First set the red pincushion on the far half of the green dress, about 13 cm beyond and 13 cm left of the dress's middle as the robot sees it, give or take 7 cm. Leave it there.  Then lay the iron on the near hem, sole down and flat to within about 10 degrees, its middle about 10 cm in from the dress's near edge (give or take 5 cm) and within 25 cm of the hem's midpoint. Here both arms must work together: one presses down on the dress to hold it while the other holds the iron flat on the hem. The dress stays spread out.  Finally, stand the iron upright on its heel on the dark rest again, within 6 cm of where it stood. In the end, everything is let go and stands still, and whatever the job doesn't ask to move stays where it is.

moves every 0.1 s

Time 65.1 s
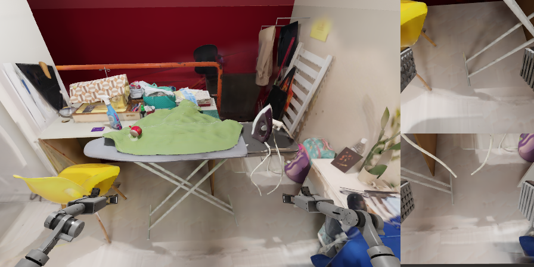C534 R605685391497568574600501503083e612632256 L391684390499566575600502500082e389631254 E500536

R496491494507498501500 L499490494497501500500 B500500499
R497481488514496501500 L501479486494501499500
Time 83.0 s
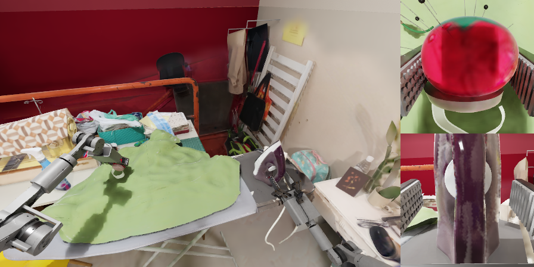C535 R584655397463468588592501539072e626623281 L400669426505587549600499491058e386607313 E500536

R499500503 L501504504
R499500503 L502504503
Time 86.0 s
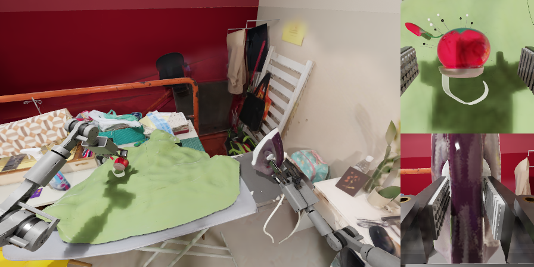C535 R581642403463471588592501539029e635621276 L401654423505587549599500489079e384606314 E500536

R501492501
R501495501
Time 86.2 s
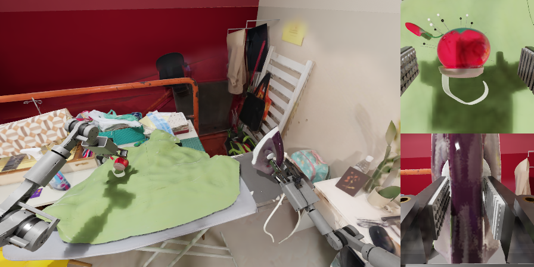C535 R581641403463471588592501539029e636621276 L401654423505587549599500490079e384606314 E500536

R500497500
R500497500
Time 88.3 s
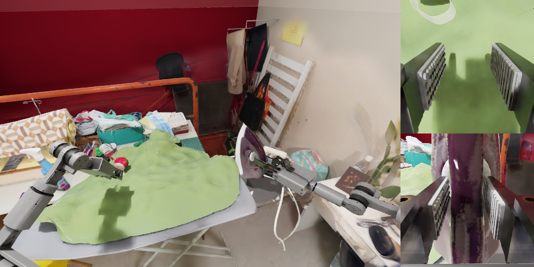C535 R560633398437513577577498564029e662597287 L410654391506588548599500489039e383620294 E500536

R480495496495495494490 L505506481499501500491
R471500494491493490490 L508508473498502501492
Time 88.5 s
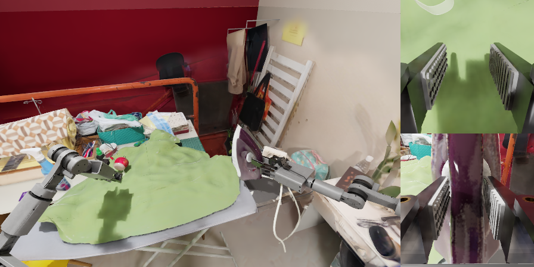C535 R556634396435522573575498567029e663592292 L411655387506588548599500488033e383622291 E500536

R467497492490491490490 L508512471497502501485
R467495493490491489490 L508514473496502500492
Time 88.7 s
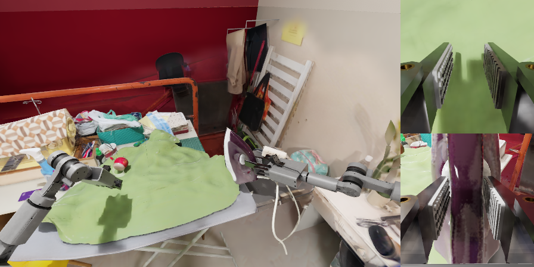C535 R548634394433533566570498572029e663583301 L413658381506589545599500486024e384624287 E500536

R468497494491492488490 L507516474496502500485
R467498495492492488490 L507517476496502501491
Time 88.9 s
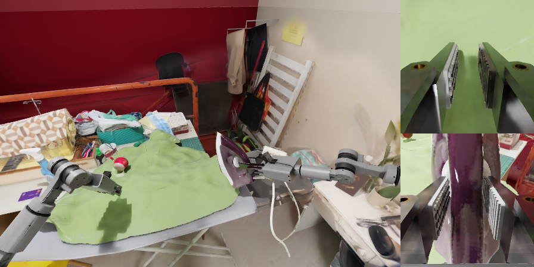C535 R542634392432544559565498576029e660574311 L414661376506590542599500485014e384625284 E500536

R467499494492492488490 L506518477495503501489e493502489
R468499495492493488490 L506516479496503500500e491501490
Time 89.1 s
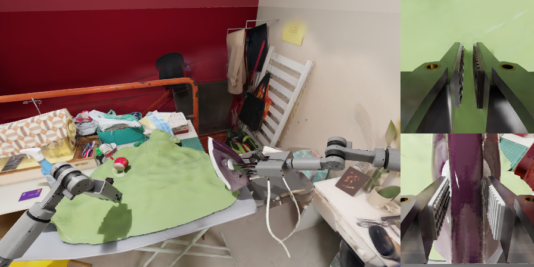C535 R536635391434555552561497579029e654565320 L416665370507592538598500483005e383625282 E500536

R468500495492493488490 L503514485497502501492
R467502494492493488490 L502512489
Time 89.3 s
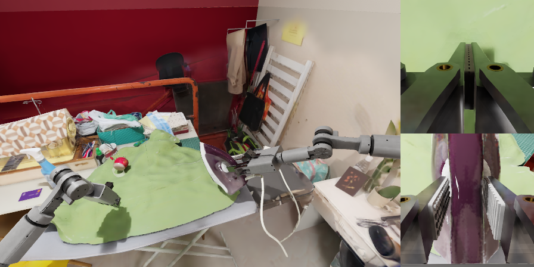C535 R530636389438564544556497583029e646559327 L416668368507593537598500482000e383626280 E500536

R467504494493494487490 L501509494
R468505493493493487490 L500508497
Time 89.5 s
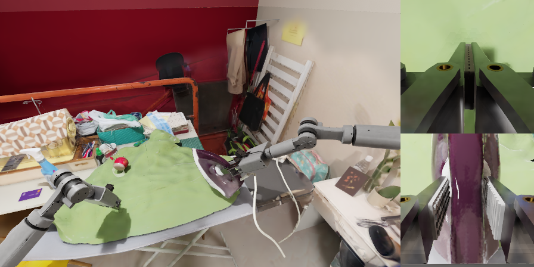C535 R523638387443573537552496586029e637557333 L417669367507593537598500482000e382626278 E500536

R468506493493493487490 L500508499e492498500
R468507494493494486490 L500507500e491497501
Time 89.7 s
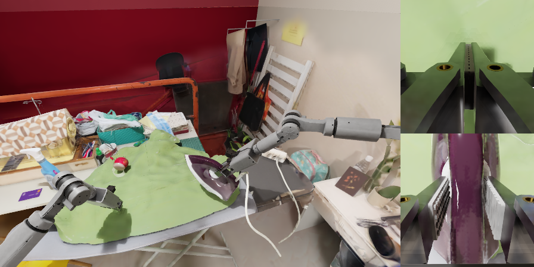C535 R518640386450581530547496588029e626556337 L418671367508593537598499481000e381626278 E500536

R468508493493494486490 L498507500
R467508491494494486490 L499507500
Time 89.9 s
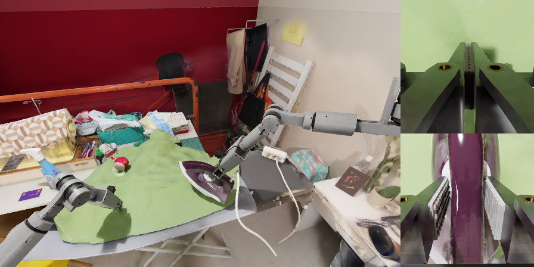C535 R511642384458588524543496590029e614555341 L418672367508592538598500481000e380626278 E500536

R468509492494494486490 L500504499
R467509492493494486490
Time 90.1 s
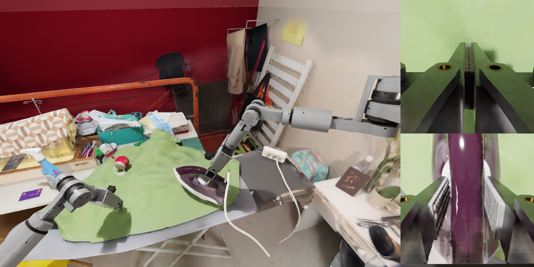C535 R505644382468593517538496592029e599554342 L418672368508592538598500481000e380626277 E500536

R468510491493495486490
R470508492494495488490
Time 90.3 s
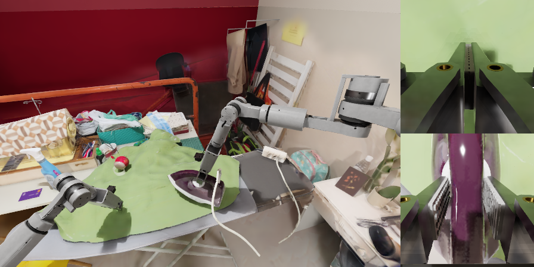C535 R499646381477597511534497594029e585554341 L418672368508592538598500481000e380626277 E500536

R479504493496496493490 Le494497503
R485506495497498494490 Le494497504
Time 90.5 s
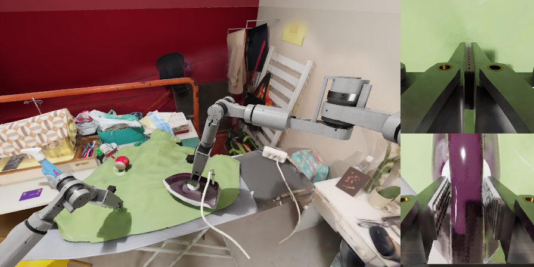C535 R495647379481598508531498595029e574554339 L418672368508592539598499481000e379626278 E500536

R488508497497498493490
R487507495497498494490
